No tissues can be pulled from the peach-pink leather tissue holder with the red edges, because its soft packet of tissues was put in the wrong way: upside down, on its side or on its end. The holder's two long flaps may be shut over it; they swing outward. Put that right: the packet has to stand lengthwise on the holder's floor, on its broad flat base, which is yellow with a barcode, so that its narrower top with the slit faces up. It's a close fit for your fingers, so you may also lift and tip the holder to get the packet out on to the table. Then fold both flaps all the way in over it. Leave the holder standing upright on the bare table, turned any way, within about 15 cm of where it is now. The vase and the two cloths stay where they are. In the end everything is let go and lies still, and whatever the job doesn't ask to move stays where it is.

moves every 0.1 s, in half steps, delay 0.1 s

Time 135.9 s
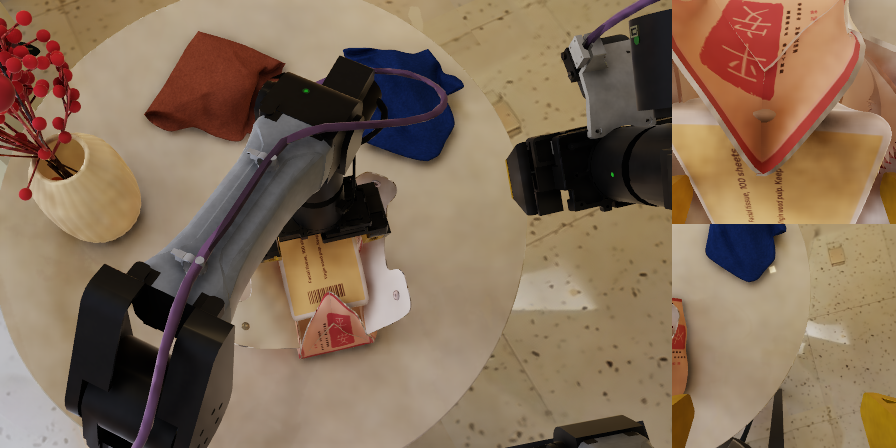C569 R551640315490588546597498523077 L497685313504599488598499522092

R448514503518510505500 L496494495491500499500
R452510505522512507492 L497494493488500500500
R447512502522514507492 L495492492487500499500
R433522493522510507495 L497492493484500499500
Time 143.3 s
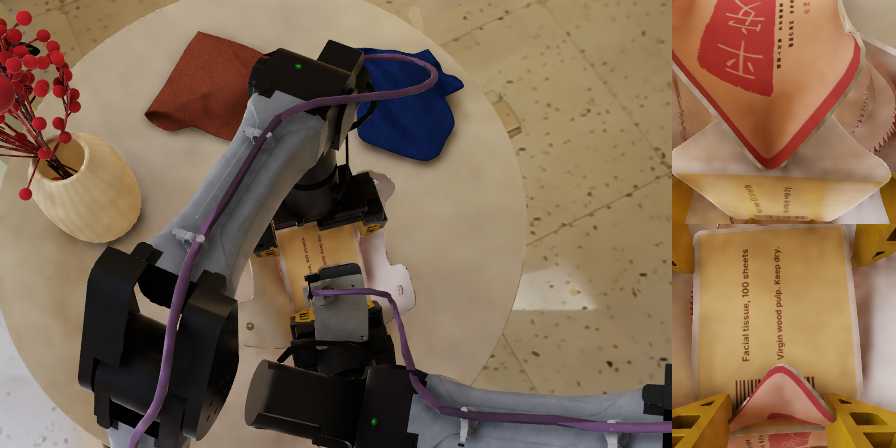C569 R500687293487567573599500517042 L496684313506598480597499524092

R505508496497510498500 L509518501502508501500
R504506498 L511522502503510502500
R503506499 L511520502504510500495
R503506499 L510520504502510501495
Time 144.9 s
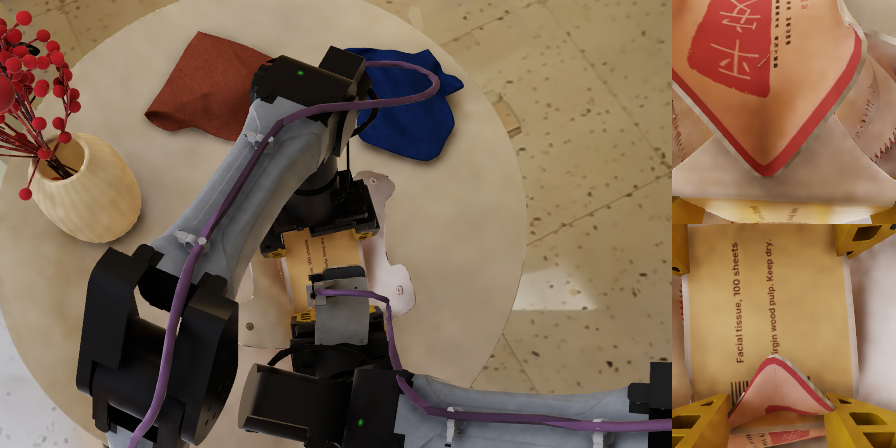C569 R500688293491568572599501511042 L496685312505598480598499521075

R500506500 L505512508
R502506501 L505512508
R502506501 L505512508
R500504500 L504512505
R500504500 L506512506
R505472496500492496500 L503508507503498499500
R511438490500488496500 L503504507
R521410490499484494508 L501502506504498500500
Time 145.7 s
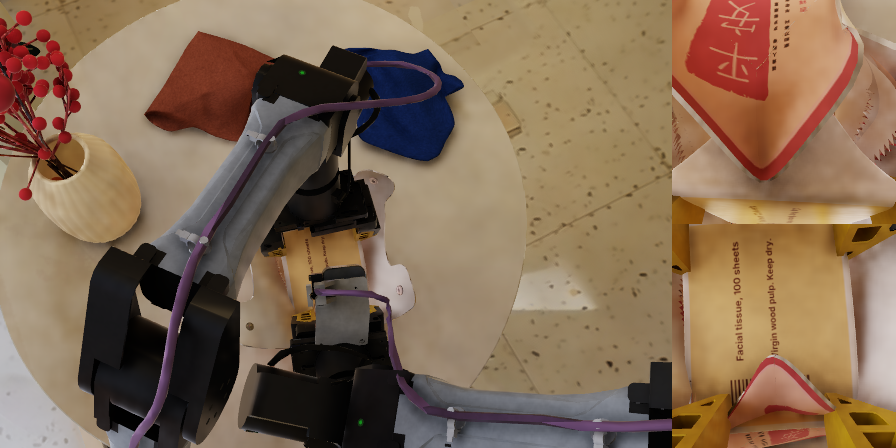C569 R501687292491570571599500513042 L496686313505598480598499521075

R525384494501482498508 L500498504504496500500
R543384515498482503509 L500494504508496503500
R566400530492482502505 L498490503511496502500
R594420546483478497508 L498482503527496505500
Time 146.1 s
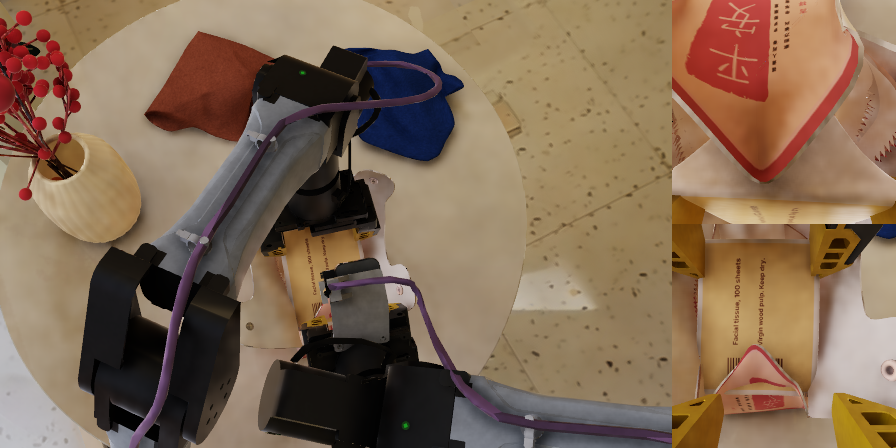C569 R508675291487574566598500520053 L496686313504598481598500520075

R605432550479474492506 L498472503545494507500
R606438553477460488514 L498464503559496511500
R605440555476450485511 L494458506567492514500
R572432550484436492516 L493458503570490513500
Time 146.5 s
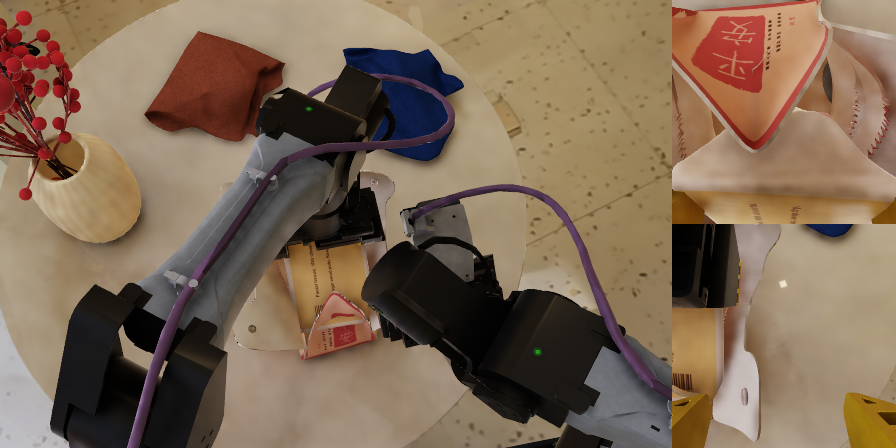C569 R529669300490586550597498524069 L497684311500600504599500517075

R548426547489424498510 L494460501572488513500
R519432538501418503506 L494462501573488511500
R504438535506418506500 L494462501575486509500
R491444530514418509500 L494458501571486507500
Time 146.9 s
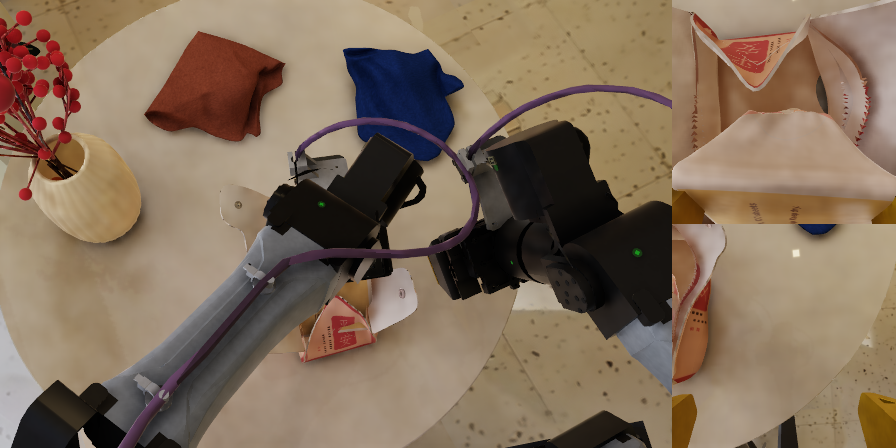C569 R539663306479592534588502548079 L498681307493593535599502515075

R489440533520422513500 L493454500569486506500
R483438534525426516500 L492446502567486502500
R482438536527430517500 L491438504566488501500
R479438534529432518500 L490414512554496494500
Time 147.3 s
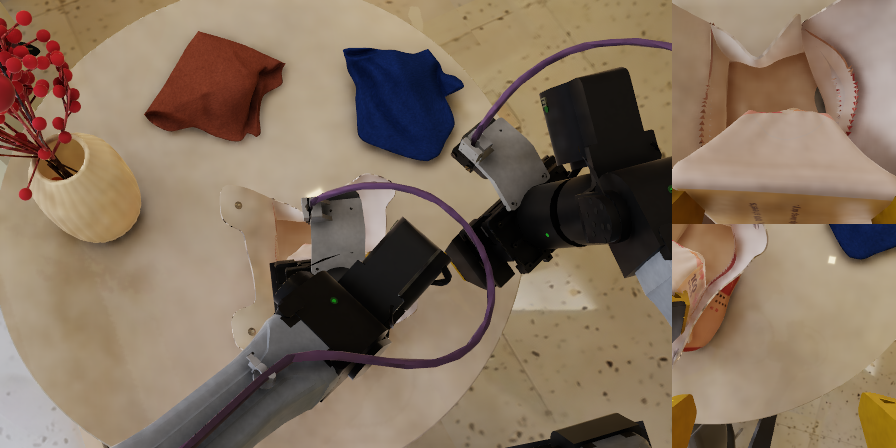C569 R539659310464590524568508573079 L499680303488580558599506513075

R480440532530434519500 L491394518543504492500
R478442527531438522500 L492376521532514487500
R479444522531440522500 L494372517525522490500
R478448519530444524505 L497378517518532490500
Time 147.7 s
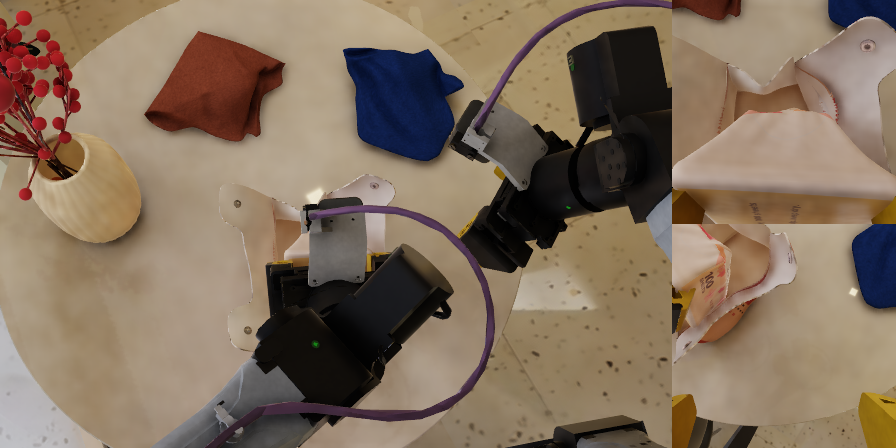C569 R536656313451586516546510588079 L499669303493572569600503506075

R477448518529448525505 L499382516514538490500
R477452514528452527500 L500400514511554490500
R475454510528456530500 L507414511509566489500
R473456505527460532500 L514426511509580489500
